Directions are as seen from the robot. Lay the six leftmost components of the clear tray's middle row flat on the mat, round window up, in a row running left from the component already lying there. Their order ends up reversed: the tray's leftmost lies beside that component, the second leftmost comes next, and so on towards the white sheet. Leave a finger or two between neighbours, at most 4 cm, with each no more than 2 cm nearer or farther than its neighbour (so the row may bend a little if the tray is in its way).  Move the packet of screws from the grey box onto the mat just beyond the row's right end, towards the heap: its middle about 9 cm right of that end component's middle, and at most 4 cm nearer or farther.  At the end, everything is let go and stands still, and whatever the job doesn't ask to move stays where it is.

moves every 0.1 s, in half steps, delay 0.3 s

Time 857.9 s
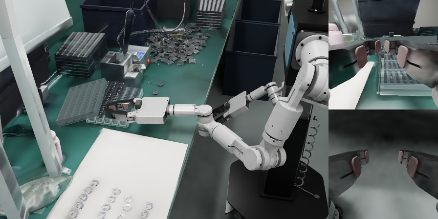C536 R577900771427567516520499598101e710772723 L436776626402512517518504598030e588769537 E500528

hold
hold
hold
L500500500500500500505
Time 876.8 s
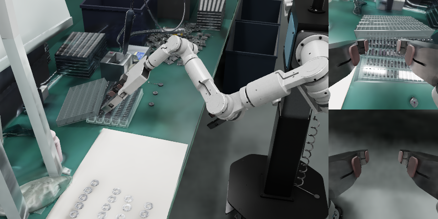C536 R576900771427567515519499598101e710772723 L436774641433573512514496599102e553726565 E500528

L500504500
L500504500
hold
hold
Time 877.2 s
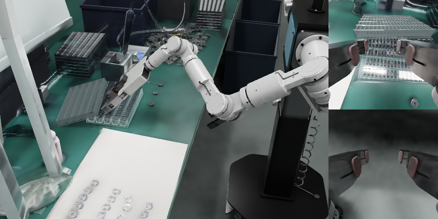C536 R576900771427567515519499598101e710772723 L436775641433573512514496599102e553726565 E500528

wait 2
L499500496
L499500494
L499502496
L498500498
hold
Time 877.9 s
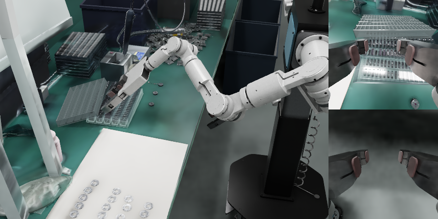C536 R576900771427567515519499598101e710772723 L436775641432573512514497599101e553727564 E500528

L498500500
L496500501
hold
L498502500
hold
L498502500
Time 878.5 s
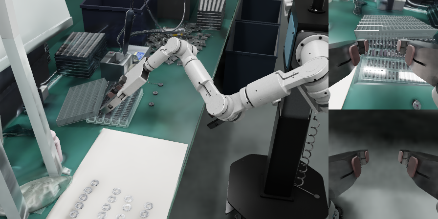C536 R576900771427567515519499598101e710772723 L435776640432573512514497599102e553727564 E500528

L496502501
hold
hold
L502498500
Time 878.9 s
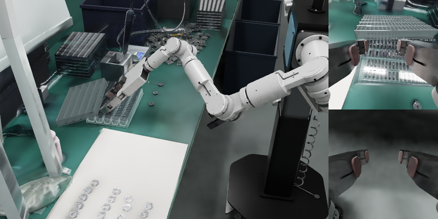C536 R576900771427567515519499598101e710772723 L435776640432573512514497599102e553726565 E500528

L504498499
hold
hold
L500500500
L498502500
hold
hold
hold
L502498500
L504496499
hold
hold
L498502498
L496504499
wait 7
L502498502
L504496501
L498492502
L493490503
L498482500502500512500
L506474497505500524500
L508490498501500516500
L504498501503500516500
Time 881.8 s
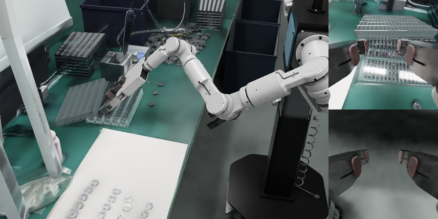C536 R576900771427567515520499598101e710772723 L434774640430570511513497599102e554728563 E500528

L494492501505500527500
L500502498501502516500e532552487
L505510497e518524507
hold
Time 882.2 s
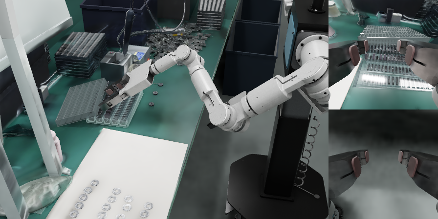C536 R576900771427567515520499598101e710772723 L433771641419557513513496599102e557737559 E500528

hold
hold
hold
L510496508501498496500
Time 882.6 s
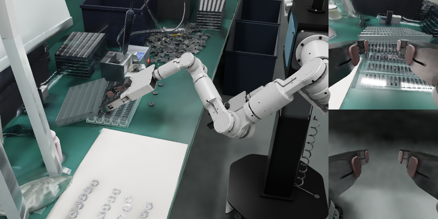C536 R576900771427567515519499598101e710772723 L434773640418556513514497599102e560742558 E500528

L519498513500498490500
L522494518500498490500
L522490518500498490500e501486535
L519496515500500490500
L520494517502498489500
L522496516502498487500
